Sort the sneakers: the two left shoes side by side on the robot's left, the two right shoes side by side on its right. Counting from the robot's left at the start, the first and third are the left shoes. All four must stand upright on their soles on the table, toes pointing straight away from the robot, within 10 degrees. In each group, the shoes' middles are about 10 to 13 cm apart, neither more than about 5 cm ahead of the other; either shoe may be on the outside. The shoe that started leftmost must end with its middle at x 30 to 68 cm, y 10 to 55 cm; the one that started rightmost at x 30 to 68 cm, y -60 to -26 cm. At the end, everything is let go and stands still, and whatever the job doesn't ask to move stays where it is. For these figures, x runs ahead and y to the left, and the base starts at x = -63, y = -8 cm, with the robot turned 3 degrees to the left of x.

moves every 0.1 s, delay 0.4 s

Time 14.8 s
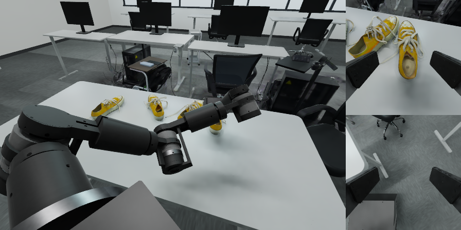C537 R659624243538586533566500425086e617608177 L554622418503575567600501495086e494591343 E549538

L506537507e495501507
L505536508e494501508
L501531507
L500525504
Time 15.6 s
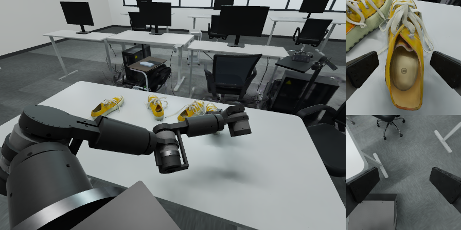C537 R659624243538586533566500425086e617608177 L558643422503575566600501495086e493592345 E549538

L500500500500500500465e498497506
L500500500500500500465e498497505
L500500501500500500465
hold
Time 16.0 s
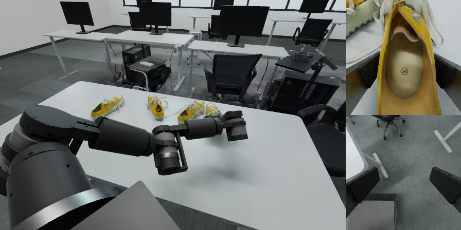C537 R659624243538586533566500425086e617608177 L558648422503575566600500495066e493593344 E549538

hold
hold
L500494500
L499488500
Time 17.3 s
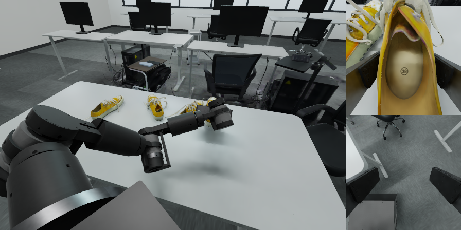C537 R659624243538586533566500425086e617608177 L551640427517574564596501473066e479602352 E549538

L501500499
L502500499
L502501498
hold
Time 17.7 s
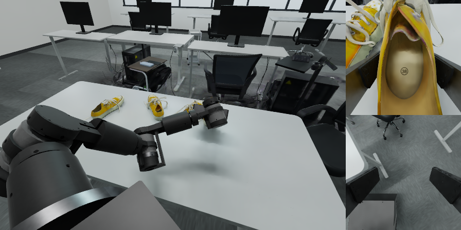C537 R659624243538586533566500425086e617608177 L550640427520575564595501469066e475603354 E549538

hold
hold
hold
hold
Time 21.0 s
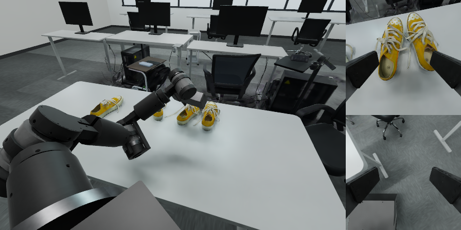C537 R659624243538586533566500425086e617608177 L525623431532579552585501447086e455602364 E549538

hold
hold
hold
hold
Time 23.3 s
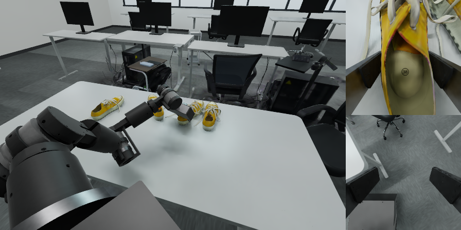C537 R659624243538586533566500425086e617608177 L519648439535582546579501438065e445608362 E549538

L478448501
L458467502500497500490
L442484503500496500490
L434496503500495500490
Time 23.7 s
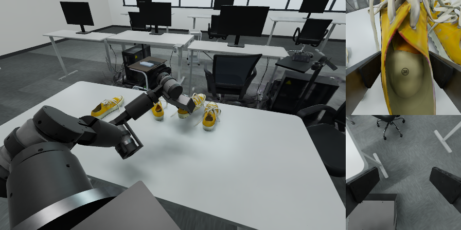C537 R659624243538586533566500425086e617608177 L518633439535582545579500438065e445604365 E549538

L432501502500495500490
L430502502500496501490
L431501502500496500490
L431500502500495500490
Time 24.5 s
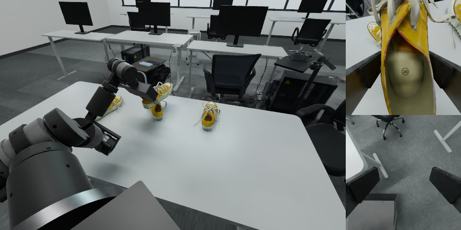C537 R659624243538586533566500425086e617608177 L468620441531581550585500447065e420605361 E549538

L447520501500497499490
L466534500
L484544501500498500490
L494534500
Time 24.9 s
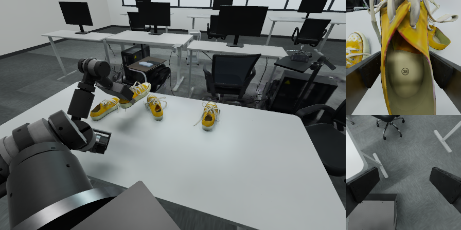C537 R659624243538586533566500425086e617608177 L438621442527581552588501453065e412607355 E549538

L499521499
L500509500
L500502500
hold
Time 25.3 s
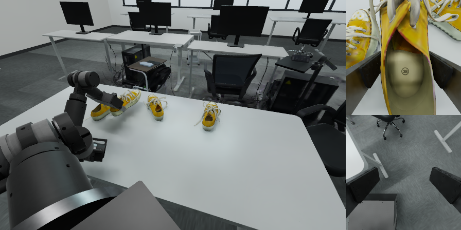C537 R659624243538586533566500425086e617608177 L425636443526581553590500456065e410613348 E549538

hold
hold
hold
L500505500
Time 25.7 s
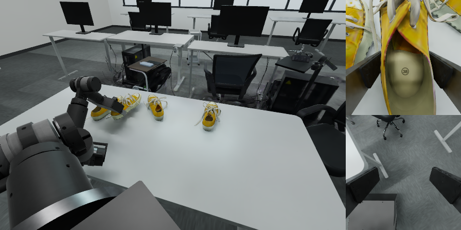C537 R659624243538586533566500425086e617608177 L425640442526581552590500456065e411615346 E549538

L500511500
L500515500
L500517500
L500514500
L500510500
L500505500500500501522
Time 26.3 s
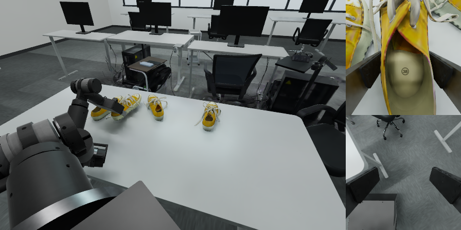C537 R659624243538586533566500425086e617608177 L425643443526581553590500456065e411616345 E549538

L500501500500500501522
L500500500500500500511
hold
hold
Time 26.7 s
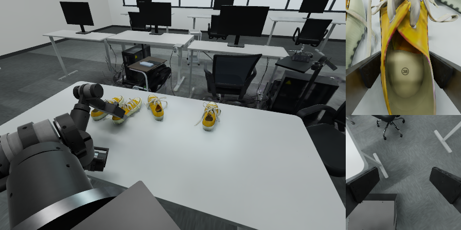C537 R659624243538586533566500425086e617608177 L425648443526581553590500456069e412617343 E549538

hold
L499492499
L499484498
L498467497
L498452496
L489451497
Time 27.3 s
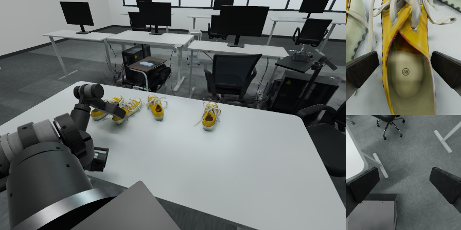C537 R659624243538586533566500425086e617608177 L425648443525581553590501456086e412617343 E549538

L480455499
L461473504
L444490508
L444499509
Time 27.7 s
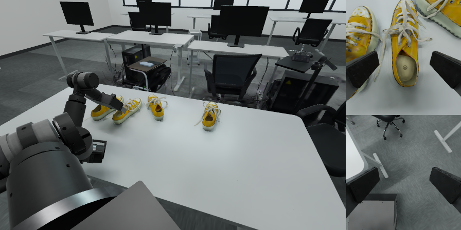C537 R659624243538586533566500425086e617608177 L423632441525581553590501456086e409612348 E549538

L448502509
L464501506
L479499504
L491499502
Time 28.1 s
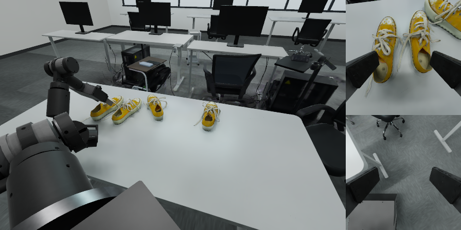C537 R659624243538586533566500425086e617608177 L405623443525581553590501456086e403603353 E549538

hold
hold
hold
L500507502501501499500
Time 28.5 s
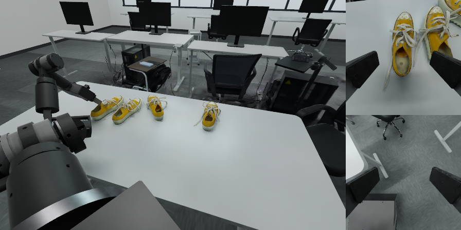C537 R659624243538586533566500425086e617608177 L391623445525581553590500456086e399597355 E549538

L500514504503501498500
L501529507505501497500
L502541511507502496500
L503541509504501497500
L503537506
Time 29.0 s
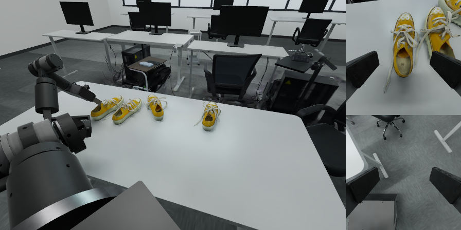C537 R659624243538586533566500425086e617608177 L391625446526580554589501455086e399598354 E549538

L502528503
L501519501
L501510500500500500460
L501502500500500500460
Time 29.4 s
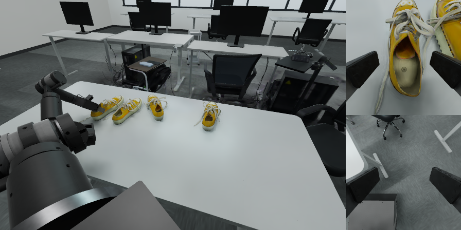C537 R659624243538586533566500425086e617608177 L391641450530575559589500454086e402605351 E549538

L500500500500500500466
L500500500500500500466
L500499500500500500466
hold
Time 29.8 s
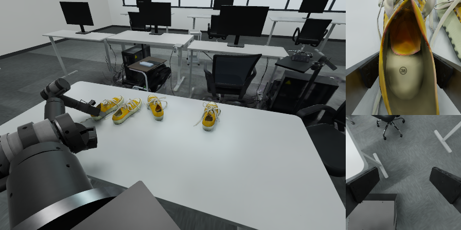C537 R659624243538586533566500425086e617608177 L392648451531575559589500454065e404607350 E549538

hold
hold
hold
hold
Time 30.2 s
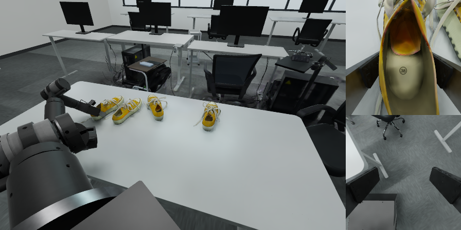C537 R659624243538586533566500425086e617608177 L392648451531575559589500453065e404607350 E549538

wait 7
L500492501
L501485501
L509480501500496500490
L516477503501491500490
L515487503501492500490
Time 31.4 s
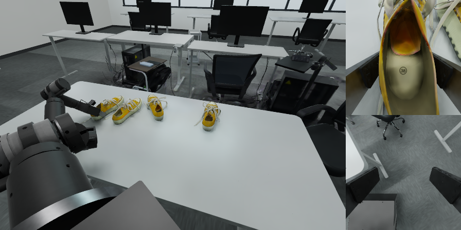C537 R659624243538586533566500425086e617608177 L392648450531575558588500453065e404607350 E549538

L512497502500494500490
L507500501
hold
hold
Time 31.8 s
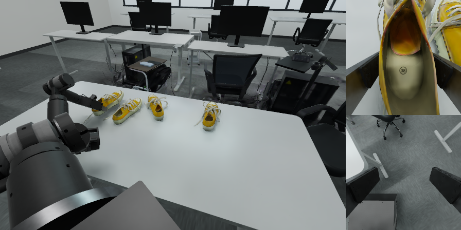C537 R659624243538586533566500425086e617608177 L396640451526575561592500461065e406608350 E549538

hold
hold
hold
L500505500
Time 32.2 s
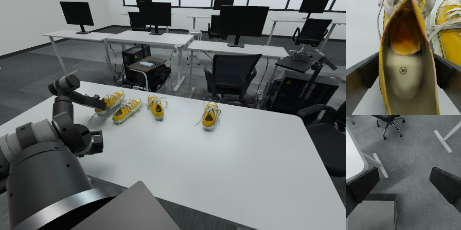C537 R659624243538586533566500425086e617608177 L399640452523575562594500465065e409611349 E549538

L500510500
L500514500
L500517499
L500514499
L500510500
L500505500500500500522
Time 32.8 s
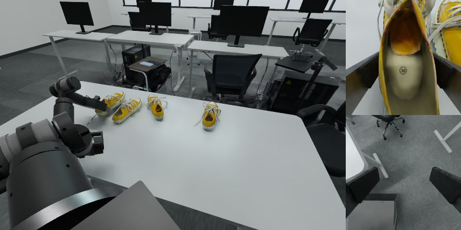C537 R659624243538586533566500425086e617608177 L399643452523575562594500465065e409611348 E549538

L500501500500500500522
L500500500500501500511
hold
hold
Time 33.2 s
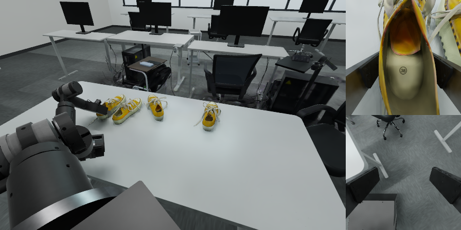C537 R659624243538586533566500425086e617608177 L399648452523575562594500465069e410613347 E549538

hold
hold
hold
hold
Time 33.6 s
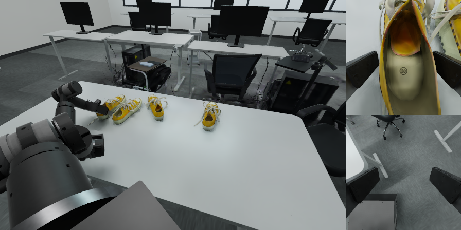C537 R659624243538586533566500425086e617608177 L399648452524574562593500464086e410613347 E549538

L500493499
L499486499
L498470497
L498456495
L504453496500498500500
L510454495500497500500
L528469496500494500500
L544485497499490500500
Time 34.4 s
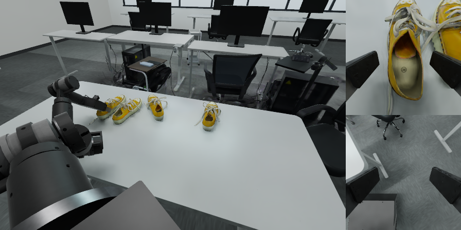C537 R659624243538586533566500425086e617608177 L398638451524575562593500464086e408611349 E549538

L556497497497487501500
L562501498497485501500
L565501498498486501500
L565502497498486501500
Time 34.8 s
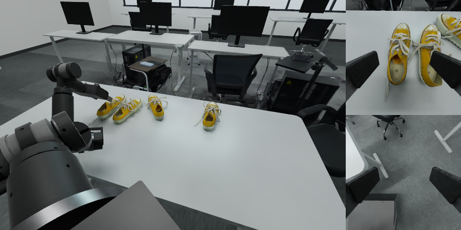C537 R659624243538586533566500425086e617608177 L404622449520574564596500471086e408608352 E549538

L565501497498486500500
L565500498498486500500
L565500498498486501500
L564499498498485501500
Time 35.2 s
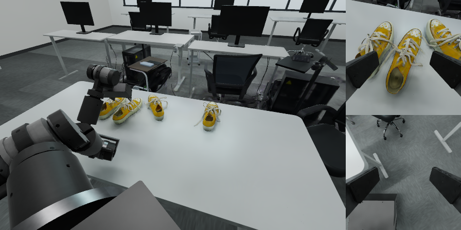C537 R659624243538586533566500425086e617608177 L434622448503578563600499496086e422612355 E549538

L555498498498488500500
L545498498499491500500
L530500499499494500500
L519499499499496500500
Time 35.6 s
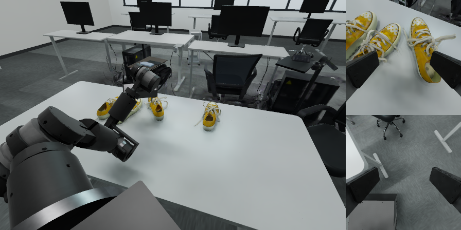C537 R659624243538586533566500425086e617608176 L462624447488580559598500519086e441608361 E549538

L508499500
L502499500
hold
hold
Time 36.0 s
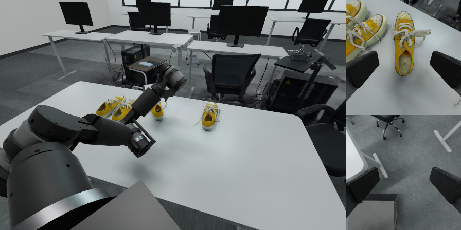C537 R659624243538586533566500425086e617608177 L479624446481581555595500532086e457602363 E549538

L498507502
L496514504
L494529508
L492541511501499500500
L493541509
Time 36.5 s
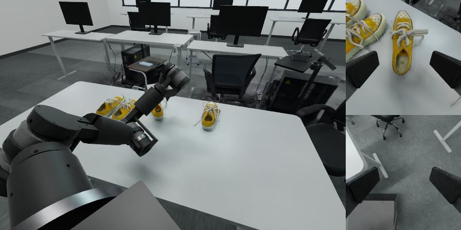C537 R659624243538586533566500425086e617608177 L480624446481581555594500533086e458602363 E549538

L496536507
L498526503
L499519500
L500509500500500500460
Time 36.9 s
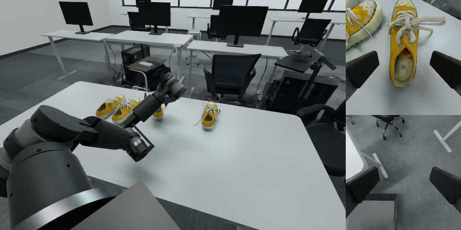C537 R659624243538586533566500425086e617608177 L478637450480581555594500534086e455606361 E549538

L500502500500500500460
L500500500500500500463
L500500500500500500463
L500499500500500500463
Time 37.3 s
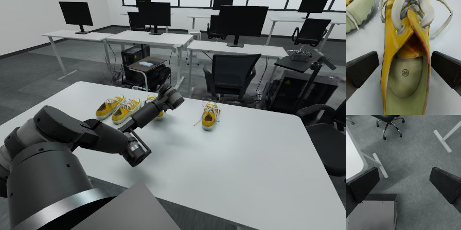C537 R659624243538586533566500425086e617608177 L476648451480581556594500534076e453609359 E549538

hold
hold
L500493500
L500486500
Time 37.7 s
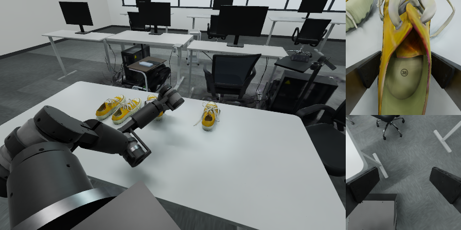C537 R659624243538586533566500425086e617608177 L476648451480581556594500534067e453609359 E549538

L507474499500503500490
L513465497500506500490
L528471492500513500490
L542480487500520500490
L552490483500524500490
L557497482500527500490
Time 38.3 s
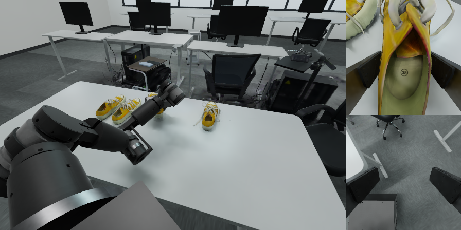C537 R659624243538586533566500425086e617608177 L479641450481581555595501531067e454608360 E549538

L555501482500526499490
L552502482500524499490
L542506486500520500490
L532510490499515500490
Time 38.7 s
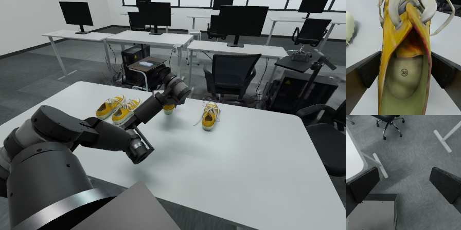C537 R659624243538586533566500425086e617608177 L498633445499581559600501499067e457607360 E549538

L518512494499508500490
L507513497
L502508499
hold
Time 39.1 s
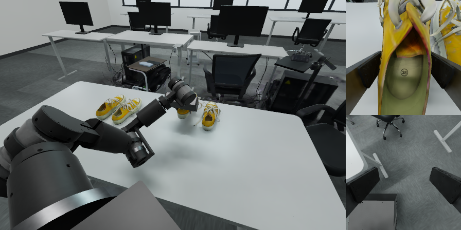C537 R659624243538586533566500425086e617608177 L518636438519582555594501466067e458608359 E549538

hold
hold
hold
L500504500501501500490
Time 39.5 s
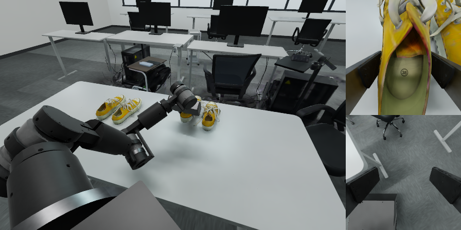C537 R659624243538586533566500425086e617608177 L521640437522582553592500462067e458609358 E549538

L500509500
L499515501
L498518501
L499514500
L499510500
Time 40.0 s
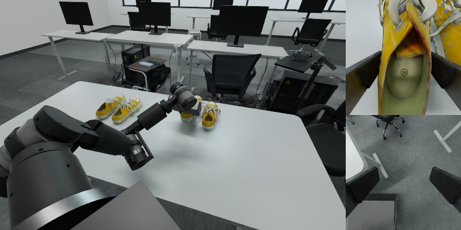C537 R659624243538586533566500425086e617608177 L522641437522581554592500461067e457609357 E549538

L499505500500500500520
L500501500500500500520
L500500500500500500510
hold
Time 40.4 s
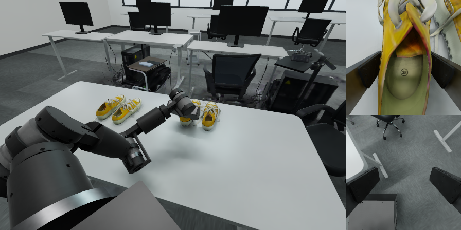C537 R659624243538586533566500425086e617608177 L521647437522581554592501461067e456612356 E549538

hold
hold
L500494499
L499488499
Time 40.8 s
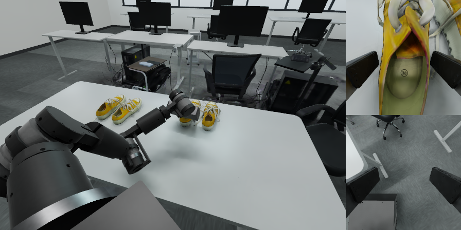C537 R659624243538586533566500425086e617608177 L521648437522581554592501461086e456612356 E549538

L499474497
L498463496
L497453492
L495447487
L491459478
L488474471
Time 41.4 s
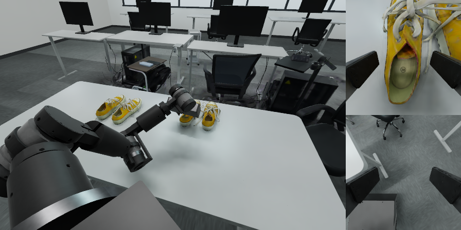C537 R659624243538586533566500425086e617608177 L521640436522581554592501461086e457610357 E549538

L490487478
L494495486
L497499493
hold
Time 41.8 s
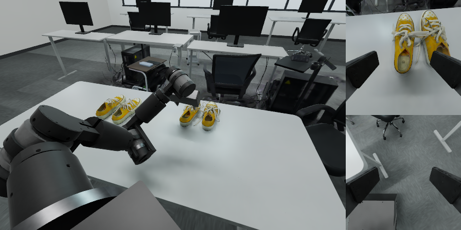C537 R659624243538586533566500425086e617608177 L518621429523581555592501461086e460605360 E549538

hold
hold
hold
hold
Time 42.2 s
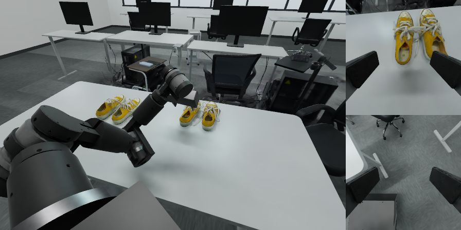C537 R659624243538586533566500425086e617608177 L515618424523581554592501461086e460607359 E549538

hold
hold
hold
hold
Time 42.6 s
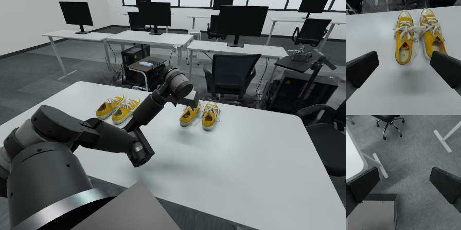C537 R659624243538586533566500425086e617608177 L515618424523581554592501461086e460607359 E549538

hold
hold
hold
hold
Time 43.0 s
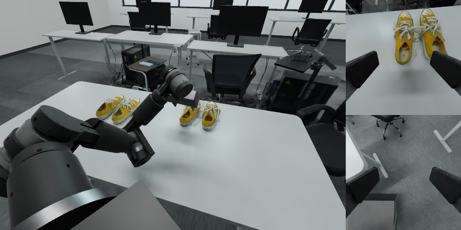C537 R659624243538586533566500425086e617608177 L515618424523581554592501461086e460607359 E549538

done
